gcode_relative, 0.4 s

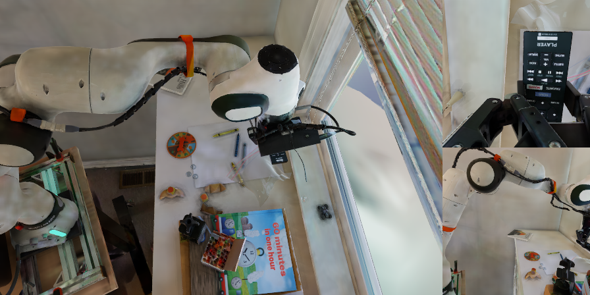R 710 -179 125, 15 -4 -99, -95 26 -16, 46. Camera 405 -465 850, 20 41 -89, 90 -43 1

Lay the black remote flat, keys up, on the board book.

G91 G1 X-15.6 Y55.7 Z-6.8 A-0.1 B0.1 C-3.9 S5.7
